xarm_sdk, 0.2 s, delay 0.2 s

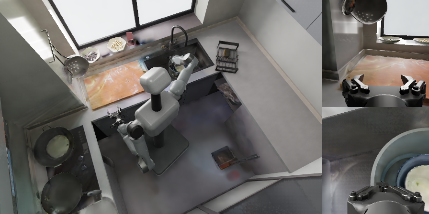R 471 -660 -74, 39 -13 -91, -53 -84 -11, 0. L 415 194 173, 95 -19 -24, -19 -98 3, 89. Camera -395 335 1776, 28 -27 -92, -69 -72 0
right.set_servo_cartesian([471.5, -659.7, -73.6, -173.2, -23.2, -35.2])
right.set_gripper_position(0)
left.set_servo_cartesian([414.6, 193.6, 172.6, 173.5, -76.2, -4.5])
left.set_gripper_position(850)

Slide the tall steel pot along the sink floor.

right.set_servo_cartesian([513.9, -569.5, -72.4, -171.7, -22.9, -35.0])
